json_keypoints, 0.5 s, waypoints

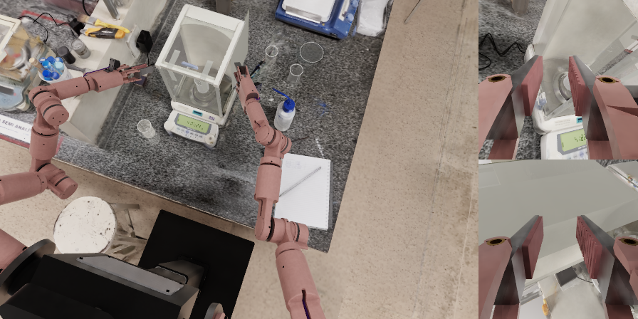R 734 -15 234, 75 50 -42, -44 -8 -89, 30. L 617 268 277, 74 -45 -50, -26 -87 41, 23. Camera 169 -216 1220, 26 9 -96, 32 -95 0
{"right": {"points": [643.4, -75.0, 284.6, 744.9, -12.4, 256.2, 722.9, -16.6, 211.9]}, "left": {"points": [528.1, 322.6, 336.0, 611.5, 249.3, 285.6, 622.7, 287.3, 267.7]}}

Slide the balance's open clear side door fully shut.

{"right": {"points": [644.2, -71.3, 284.6, 745.6, -8.6, 256.2, 723.5, -13.2, 211.2]}, "left": {"points": [528.0, 320.4, 331.8, 610.7, 246.7, 280.7, 622.0, 284.8, 262.7]}}
